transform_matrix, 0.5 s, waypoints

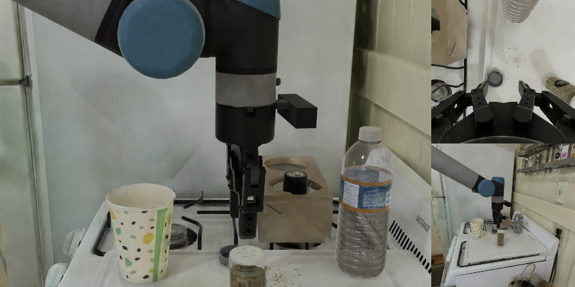R 531 60 143, -1 0 -100, -9 -100 0, 58. Camera 347 -569 429, 22 94 -27, 97 -23 0
matrix: 0.996 -0.091 -0.011 0.531 -0.091 -0.996 0.003 0.060 -0.011 -0.002 -1.000 0.143; gripper: 0.058

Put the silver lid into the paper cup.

matrix: 0.945 0.316 0.086 0.532 0.291 -0.931 0.221 0.061 0.150 -0.184 -0.971 0.138
